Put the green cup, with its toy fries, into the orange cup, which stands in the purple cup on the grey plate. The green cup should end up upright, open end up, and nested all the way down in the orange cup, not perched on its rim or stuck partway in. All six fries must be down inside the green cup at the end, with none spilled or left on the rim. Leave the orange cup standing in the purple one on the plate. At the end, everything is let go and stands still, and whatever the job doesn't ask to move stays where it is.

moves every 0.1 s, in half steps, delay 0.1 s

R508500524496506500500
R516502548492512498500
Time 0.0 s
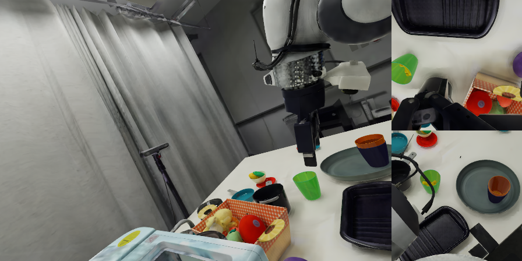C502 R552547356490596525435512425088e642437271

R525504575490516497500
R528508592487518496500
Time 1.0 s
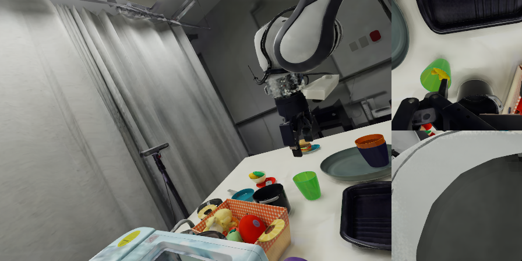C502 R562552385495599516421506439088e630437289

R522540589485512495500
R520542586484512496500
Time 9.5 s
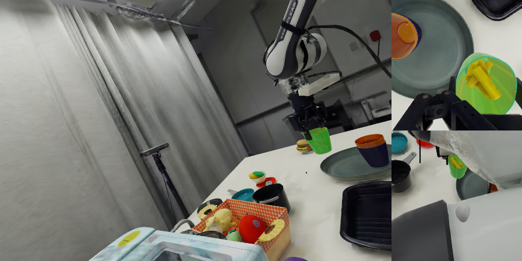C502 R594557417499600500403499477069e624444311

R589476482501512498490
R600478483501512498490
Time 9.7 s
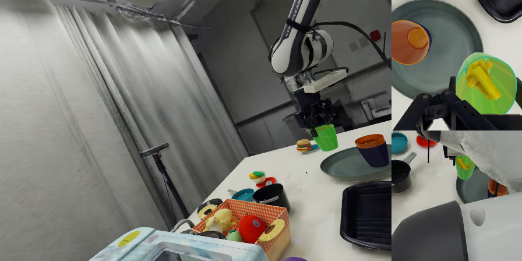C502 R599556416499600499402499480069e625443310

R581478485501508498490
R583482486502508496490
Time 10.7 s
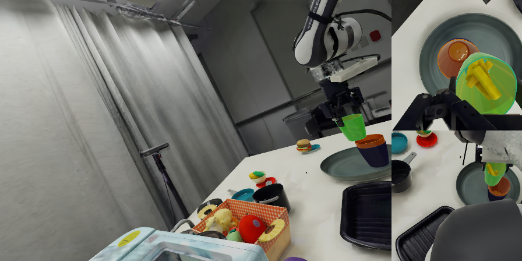C502 R623558415499600499400499491069e630442308

R531482491503504499490
R530482490
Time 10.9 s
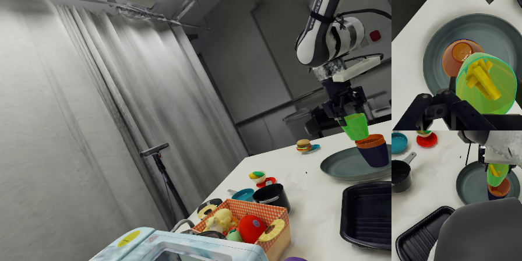C502 R625558415499600499400499492069e631442308

R529482492503504499490
R529482492
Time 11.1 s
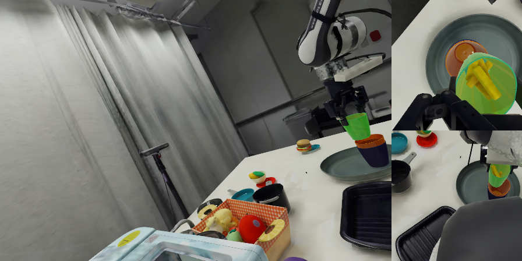C502 R626559415499600499400499493069e631442308

R524480492
R518480491
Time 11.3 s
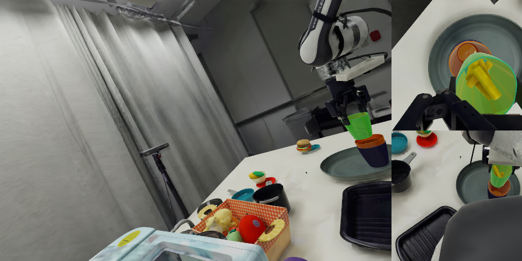C502 R628559415499600499400499494069e631441308

R513478491
R511478492
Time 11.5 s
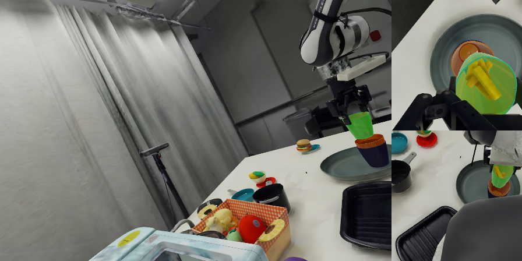C502 R628559415499600499400499494069e631441308

R511478492
R511478492
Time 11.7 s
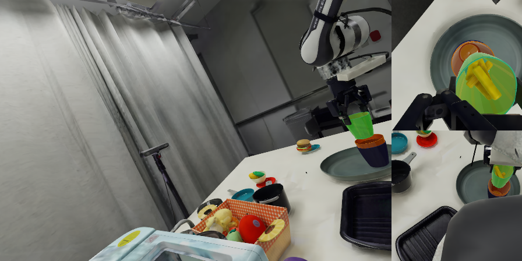C502 R628559415499600499400499495069e631441308

R509480491
R506486492
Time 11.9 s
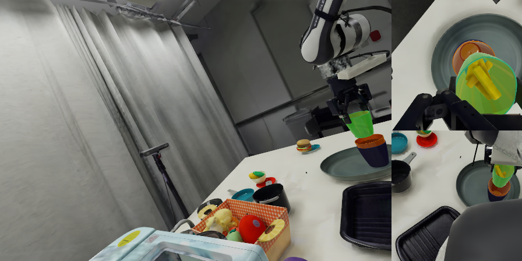C502 R629558415499600500400499495069e632441307

R502492492
R498498495
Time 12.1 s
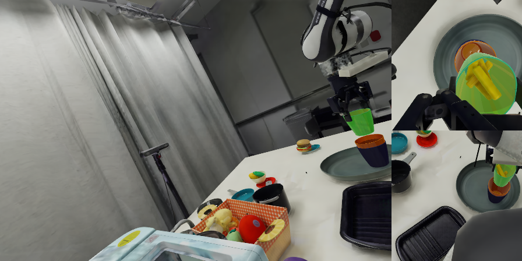C502 R630556414499600501400499494069e633441305

R496502498
R497504501
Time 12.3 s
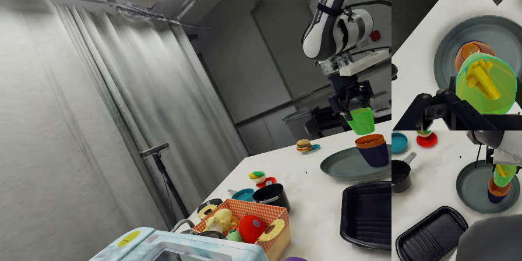C502 R630556414499600501400499494069e633440304

R499504502
hold
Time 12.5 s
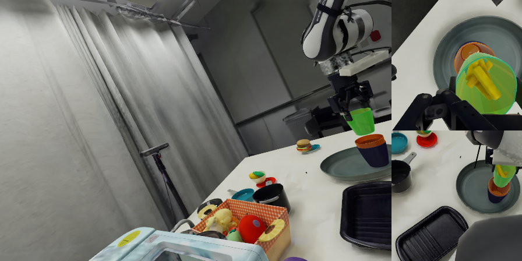C502 R630556414499600501400499494069e633440304

hold
hold
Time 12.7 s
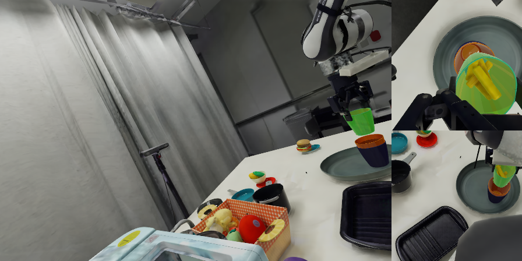C502 R630556414499600501400499494069e633440304

hold
hold
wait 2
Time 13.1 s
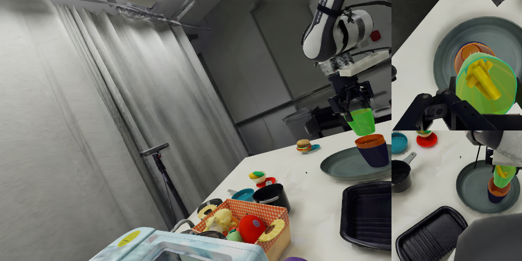C502 R630557413500600500400500494069e633440305

R498498504
R498496504
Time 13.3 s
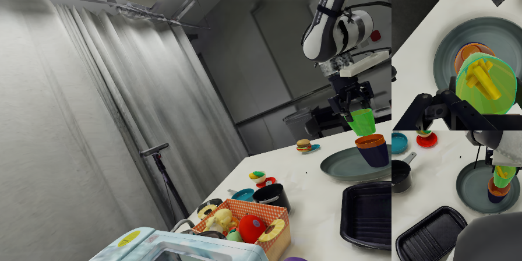C502 R630557413500600500400500494069e633440305

R498496504
hold
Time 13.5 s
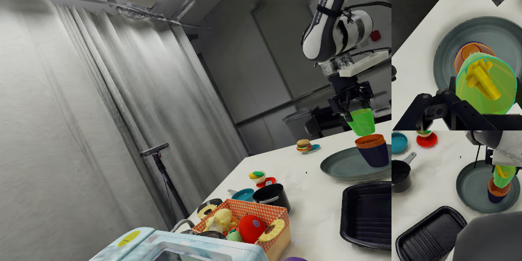C502 R630557414500600500400500494069e633441305

hold
hold
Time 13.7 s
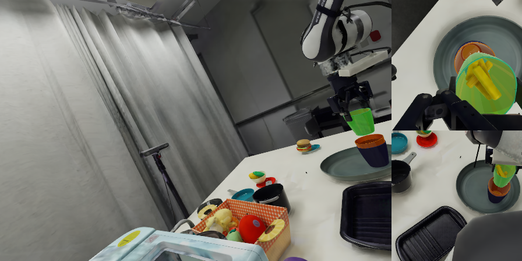C502 R630556414500600500400500494069e633441305

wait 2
R499516506
R498530513
R497548514
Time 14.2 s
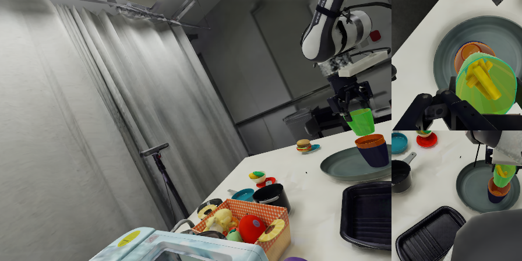C502 R630557414500600500400500494069e632441306

R496562516
R496568516
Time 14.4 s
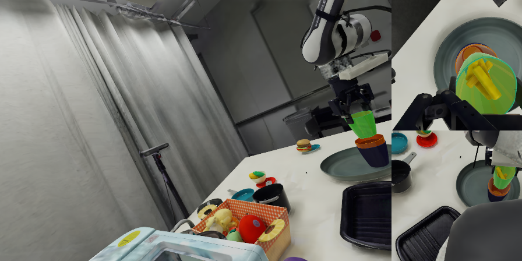C502 R630560414501600498400501494069e631441308

R494566513505500503490
R494550508507500504490
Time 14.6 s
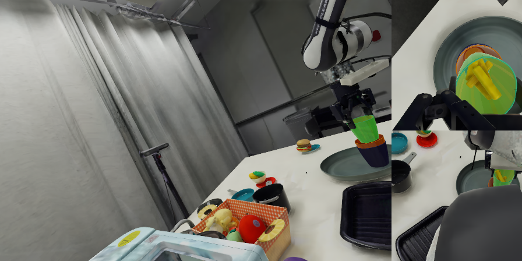C502 R630565415502600498400502495069e630443311

R494542504507500504490
R493536501508498506490
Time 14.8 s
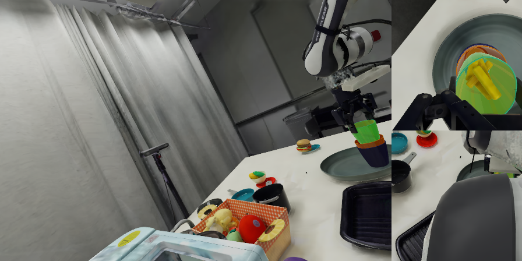C502 R630568415502600498400502495069e629444313

R492528498508498506490
R492526498506498505490
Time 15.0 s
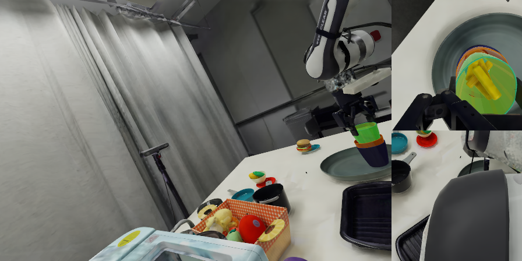C502 R630571415502600498400502496069e629444314

R492526498506498505490
R492524498506498505490
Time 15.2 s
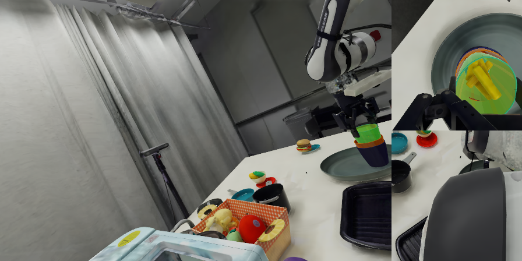C502 R630572415503600498400502496069e629445315

R492524498508498506490
R492524498508498506490
